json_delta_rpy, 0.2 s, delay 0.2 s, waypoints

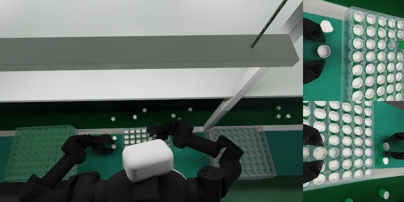R 316 -19 78, -2 50 -86, 100 4 0, 30. L 281 233 37, 2 -50 -87, -100 -5 1, 38. Camera 21 -14 1334, 41 -1 -91, -2 -100 0

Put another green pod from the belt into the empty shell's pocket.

{"right": {"position": {"x": -1.4, "y": 0.3, "z": -6.1}, "rotation": {"roll": -0.2, "pitch": 0.0, "yaw": -0.7}, "grip": 0.19}, "left": {"position": {"x": -0.3, "y": -2.4, "z": 2.1}, "rotation": {"roll": -0.3, "pitch": -0.3, "yaw": -0.1}, "grip": 0.46}}
